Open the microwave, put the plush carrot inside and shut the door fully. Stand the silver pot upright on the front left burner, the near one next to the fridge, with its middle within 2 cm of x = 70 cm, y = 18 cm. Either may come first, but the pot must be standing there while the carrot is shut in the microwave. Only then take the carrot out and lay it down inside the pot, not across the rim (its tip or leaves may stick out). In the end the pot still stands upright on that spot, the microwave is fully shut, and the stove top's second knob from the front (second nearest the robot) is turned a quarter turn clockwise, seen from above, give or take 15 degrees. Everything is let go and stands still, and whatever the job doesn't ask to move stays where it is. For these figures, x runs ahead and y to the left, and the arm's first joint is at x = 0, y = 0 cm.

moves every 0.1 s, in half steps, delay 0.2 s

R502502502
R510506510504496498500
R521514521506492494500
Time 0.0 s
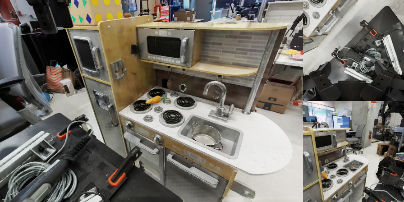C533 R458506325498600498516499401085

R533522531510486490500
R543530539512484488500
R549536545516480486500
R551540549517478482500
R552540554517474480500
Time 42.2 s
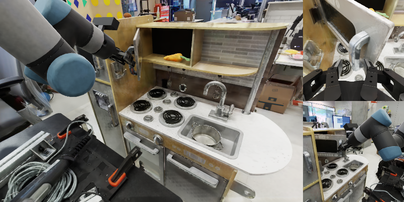C533 R477543390542564564583500445042

R530502499500494500500
R530502499500494502500
R536502501500492502500
R536500501500494502500
R536500501500492500500
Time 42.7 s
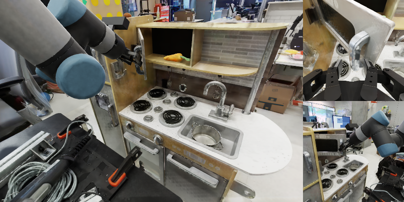C533 R484544390539564566586500450042

R534502499500492500500
R528502499500494500500
R528502501500496500500
R530502503500494500500
R536502505500492500500
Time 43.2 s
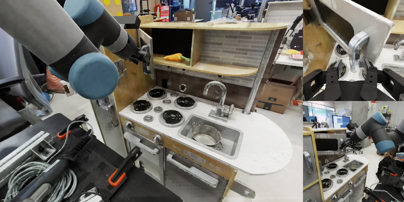C533 R490544390535564568589500455042

R536502505500492502500
R534502505500492502500
R534502503500492502500
R528502503
R528502505500494500500
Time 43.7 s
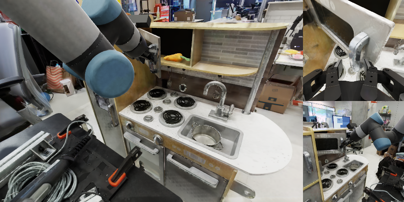C533 R497543392530564571592500461042

R530504507500494500500
R534504507500492500500
R534502507500494502500
R534502507500492502500
R534502509500492500500
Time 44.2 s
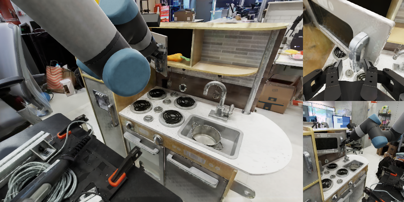C533 R504544394526564572594500466042

R526502505500494500500
R526502507500494500500
R528502509500494502500
R534504513500492500500
R532502513500494502500
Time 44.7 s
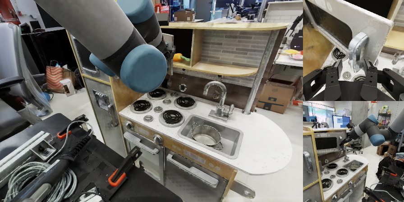C533 R510543396522564574596500471042

R532502511500492500500
R532502511500492502500
R526504507500494500500
R526502511500494502500
R526502513498494500500
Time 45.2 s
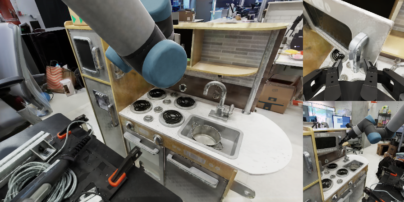C533 R516543399517564575597500478042

R530502515500492500500
R530504515500494500500
R530504517500492502500
R530502517500492502500
R522502511500494502500
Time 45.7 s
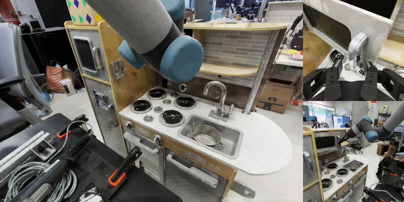C533 R521544403514564576598499483042

R522502513500494500500
R524504515500494500500
R527504519500492500500
R525504519500492502500
R525502519500492502500
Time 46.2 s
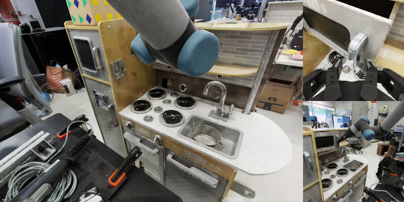C533 R527543407509564576599499488042

R525502521500492502500
R520502515
R518502515500494500500
R516504514
R514504514500494500500
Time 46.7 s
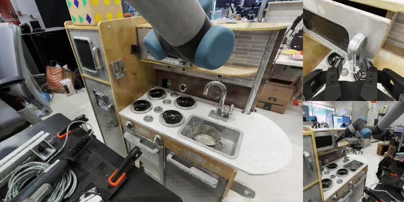C533 R532543411504564577600500495042

R510504508
R506502506
R504502504
R502502502
R500496492
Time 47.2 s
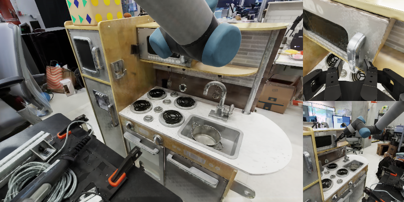C533 R535543414502564577600499498042

R499488482
R499480474
R501478472
R501478472
R501476472
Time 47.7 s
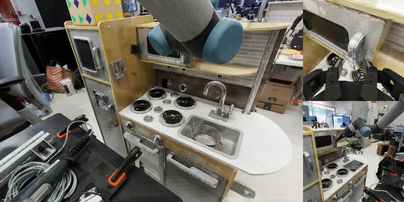C533 R535541411502564577600500498042

R501484480
R500492488
R500498496
R500498496
R502498496
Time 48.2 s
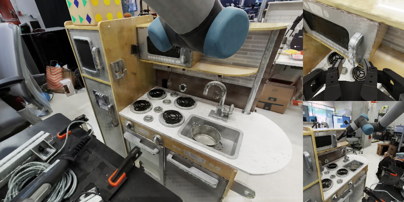C533 R535538408502564577600500498042

R500498496
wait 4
R478568495490502508500
R421714480467506521500
R426698482469506519500
R387746463459506521500
R395698459465504517500
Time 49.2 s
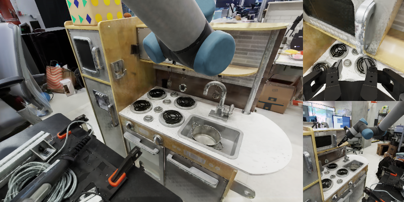C533 R528558405499572569600506495042

R409664463472502513500
R472544489492500504500
R496504502
R496504502
R498504502
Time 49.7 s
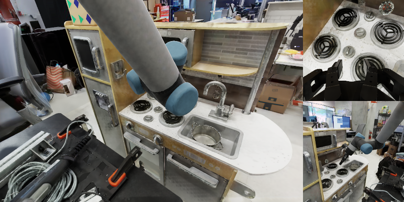C533 R512589399493583555599514491042

R498504502
R498502502
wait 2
R500510506496502502500
R499534522482508505500
R495562542464514511500
R488582558450520511500
R480588565442524506500
R474582565440526500500
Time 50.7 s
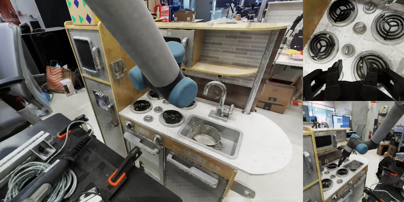C533 R511596404492590543597516483042

R470566559444522494500
R473546545456518491500
R479528529472510491500
R490512512486506496500
R496504502
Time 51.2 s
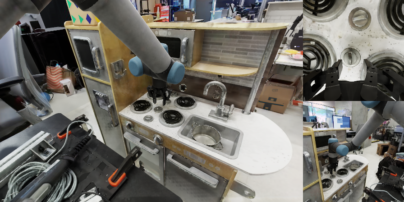C533 R506611417499600504592503462042

hold
hold
hold
R498504500500498500476
R498508500500498500476
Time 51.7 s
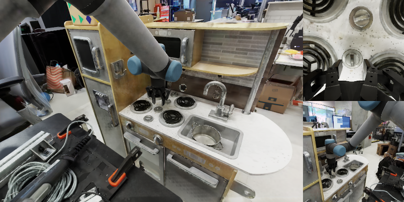C533 R505612418500600500592500460042

R496510500500498500477
R496508498500500500492
R498506498
R500508498
R500508498
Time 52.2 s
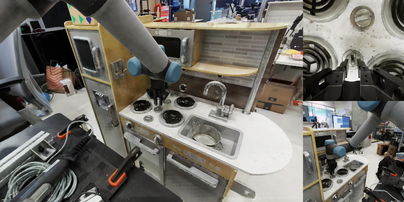C533 R505613418500600500592500461018

R500508500
R500506500
R500506500
R500504500
R500506500
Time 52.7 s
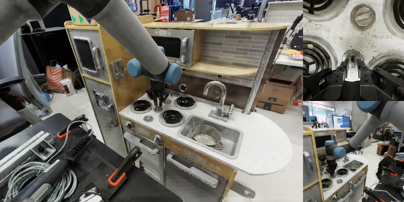C533 R505615418500600500592500461018

R502506500
R502506500
R502504500
R502504500
R502504500
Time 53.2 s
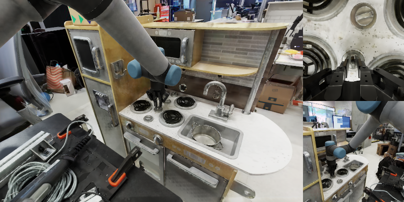C533 R505616418500600500592500461018

hold
hold
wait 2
R502500500500542500500
R502500500500586500500
R500500500500618500500
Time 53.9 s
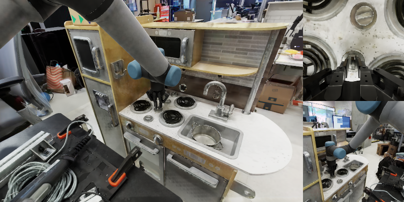C533 R505617418500600500591500459018

R500500498500618500500
R500500498500618500500
R500500498500618500500
R500500498500618500500
R500500498500616500500
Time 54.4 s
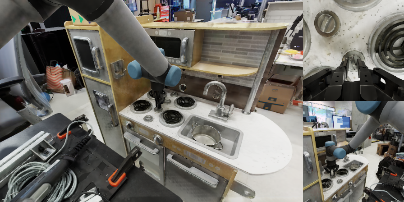C533 R505617418500600500527500404018

R500500498500616500500
R500500498500618500500
R500500498500576500500
R500500498500532500500
R500488498
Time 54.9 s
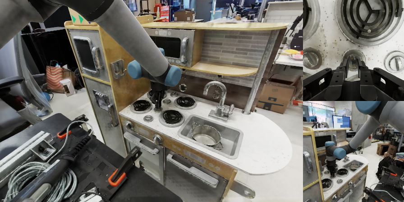C533 R505617418500600500440500420018

R500476498
R500476498
R498476492
R496474484
R495468480
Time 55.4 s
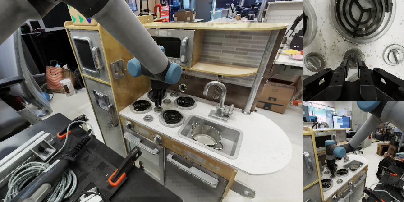C533 R505614418500600500435500424018

R497468480
R499466480
R499466480
R500472484
R500484490
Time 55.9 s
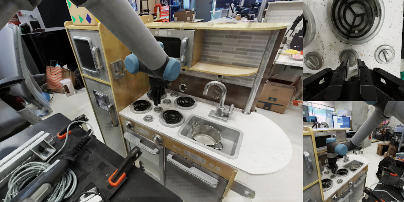C533 R503609414500600500435500424018

R502492494
R502494496
R504494498
R504494498
R502496498
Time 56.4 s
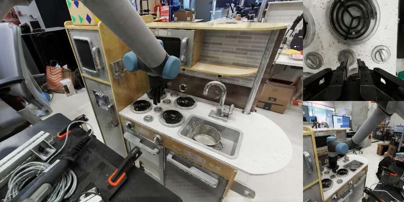C533 R503607413500600500435500424018

hold
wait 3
R502500498500498500500
R510500494500492500500
R520502489500484500500
R530502485500476500500
